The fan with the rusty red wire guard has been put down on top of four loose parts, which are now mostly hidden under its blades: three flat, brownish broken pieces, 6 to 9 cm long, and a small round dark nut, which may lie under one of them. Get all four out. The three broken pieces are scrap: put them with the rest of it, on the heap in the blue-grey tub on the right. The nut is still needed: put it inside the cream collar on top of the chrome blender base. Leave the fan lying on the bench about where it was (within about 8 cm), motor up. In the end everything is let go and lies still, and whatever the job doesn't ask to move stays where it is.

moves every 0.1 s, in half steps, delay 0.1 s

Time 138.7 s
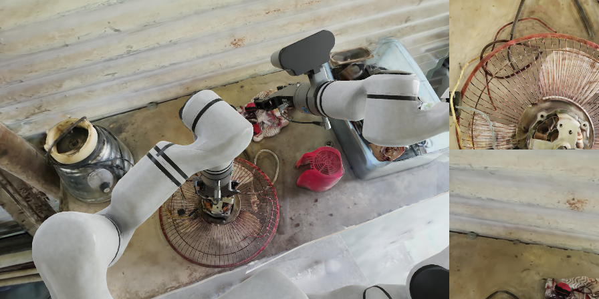C565 R526649359468576556587500549055e601572298 L497677310500600501600500502007e460600270

R567500522498512500507 L513540507
R542502513498508498500 L502534502
R517500507 L498526502
L498520500
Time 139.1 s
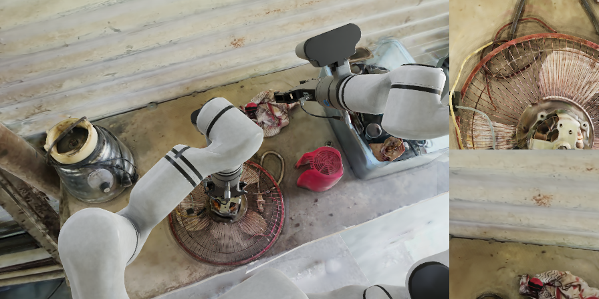C565 R534649362472577557590500544062e605571293 L499683310500600501600500502007e463603271

L496516499
L498510500500500500520
L498506502500500500520
L496506499500500500515
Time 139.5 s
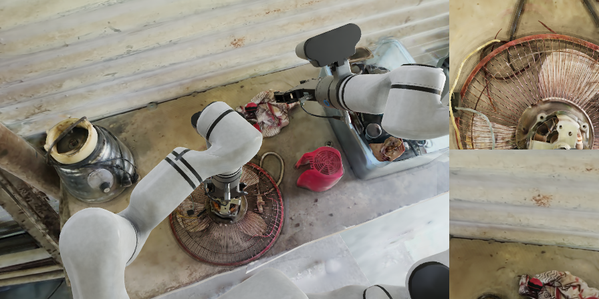C565 R534649362472577557590500544062e605571293 L499685311500600502600500502024e462604271

L496504497
L496504497
L496504497
L496504497
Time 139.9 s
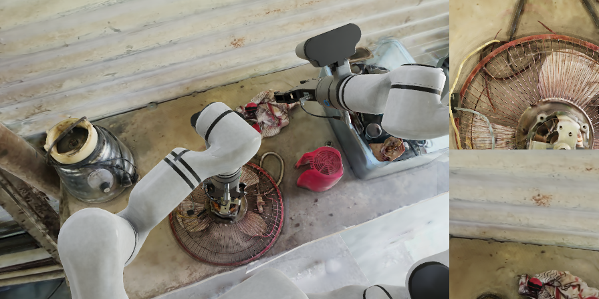C565 R534649362472577557590500545062e605571293 L499685311500600502600500502026e462604271

L496478497500500502509
L498452500500500502509
L495434495500500500521
L488438487500500498517
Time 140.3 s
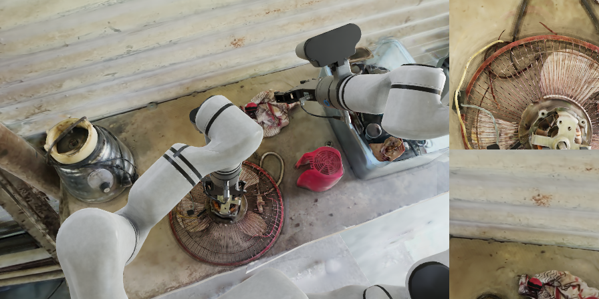C565 R534649362472577557590500544062e605571293 L498678310500600501600500502040e462600271

L486446489502500500510
L491464492
L494472491500500500512
L492474488498500498512
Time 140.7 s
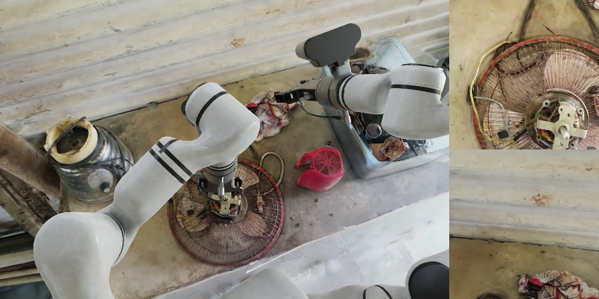C565 R534649362472577557590500544062e605571293 L496669308499600502600501502054e460595269

L492476490500500498508
L493482493
L493486493
L495486493
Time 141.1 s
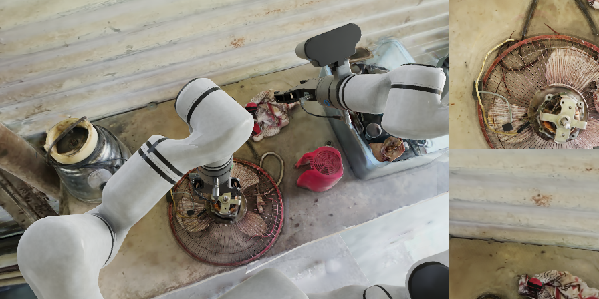C565 R534649362472577557590500544062e605571293 L494666306500600502600500502061e458593269

L495486493
L495486493
L497488493
L499494496
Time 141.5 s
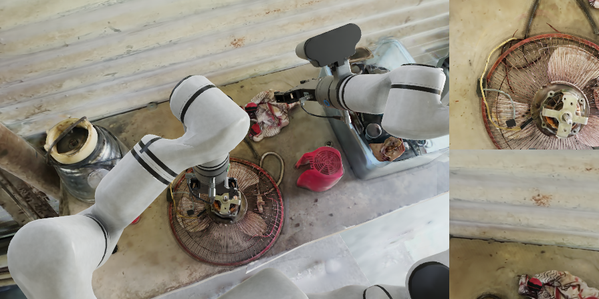C565 R534649362472577557590500544062e605571293 L493663305500600502600500502061e457592268

hold
hold
hold
hold
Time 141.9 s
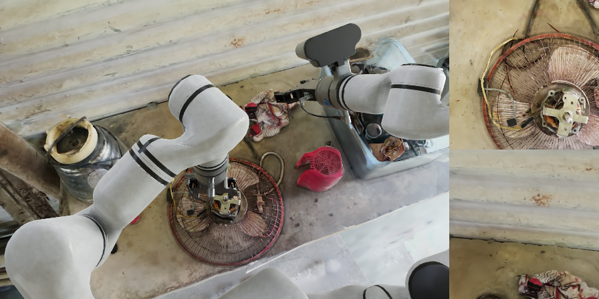C565 R534649362472577557590500544062e605571293 L493663305500600502600500502061e456592268

hold
hold
hold
hold
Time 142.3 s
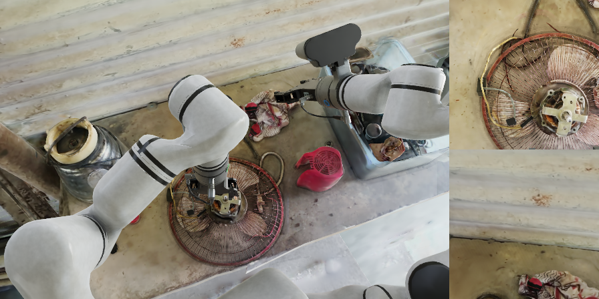C565 R534649362472577557590500544062e605571293 L493663305500600502600500502061e456592268

hold
hold
hold
hold
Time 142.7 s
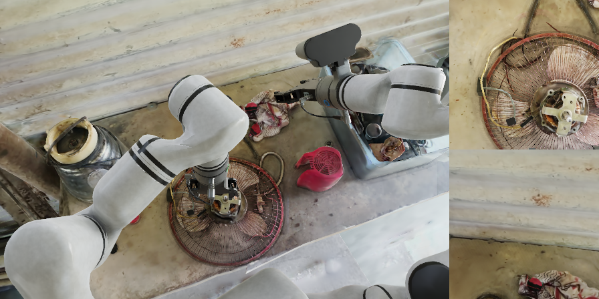C565 R534649362472577557590500544062e605571293 L493663305500600502600500502061e456592268

hold
hold
hold
hold
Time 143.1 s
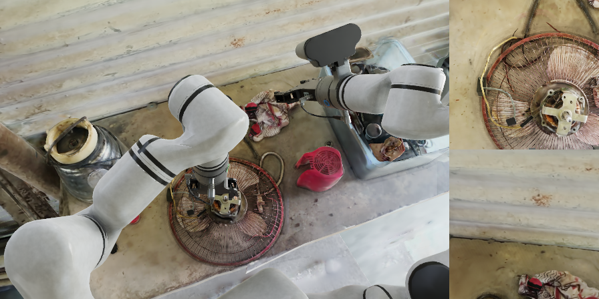C565 R534649362472577557590500544062e605571293 L493663305500600502600500502061e456592268

done
